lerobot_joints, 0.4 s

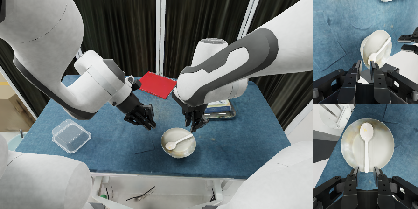R joints 34 -21 -18 -164 -3 140 -143, 308 -135 139, -10 4 -99, 87 48 -7, 28. L joints -3 -12 -18 -161 -66 133 -2, 303 23 143, -13 -61 -78, -13 -77 62, 18. Camera -129 4 686, 71 -1 -71, 1 -100 2
{"right_j1.pos": 34.2, "right_j2.pos": -20.7, "right_j3.pos": -17.5, "right_j4.pos": -164.4, "right_j5.pos": -3.1, "right_j6.pos": 140.0, "right_j7.pos": -143.5, "right_grip.pos": 33, "left_j1.pos": -3.1, "left_j2.pos": -12.2, "left_j3.pos": -17.9, "left_j4.pos": -160.5, "left_j5.pos": -65.8, "left_j6.pos": 132.8, "left_j7.pos": -2.3, "left_grip.pos": 22}

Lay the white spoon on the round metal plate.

{"right_j1.pos": 33.4, "right_j2.pos": -23.5, "right_j3.pos": -16.8, "right_j4.pos": -163.8, "right_j5.pos": -4.1, "right_j6.pos": 136.6, "right_j7.pos": -142.5, "right_grip.pos": 33, "left_j1.pos": -3.1, "left_j2.pos": -12.2, "left_j3.pos": -17.9, "left_j4.pos": -160.5, "left_j5.pos": -65.8, "left_j6.pos": 132.8, "left_j7.pos": -2.3, "left_grip.pos": 22}
